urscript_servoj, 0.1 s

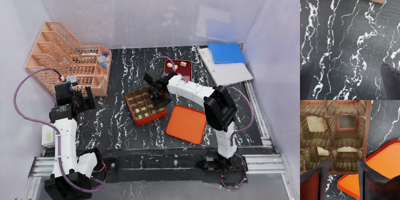R joints 46 115 94 -54 6 24, 288 -9 76, 25 10 -96, 37 -93 0, 40. L joints 14 51 51 -45 -1 0, 241 365 177, 68 17 -71, 24 -97 0, 92. Camera -195 21 954, 51 2 -86, -1 -100 -3
servoj([0.8057, 2.0017, 1.6350, -0.9481, 0.1005, 0.4197]) # right
rq_move(144) # right
servoj([0.2368, 0.8980, 0.8865, -0.7798, -0.0108, -0.0038]) # left
rq_move(0) # left

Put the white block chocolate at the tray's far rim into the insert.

servoj([0.7617, 1.8989, 1.6304, -0.9018, 0.1461, 0.4250]) # right
rq_move(147) # right
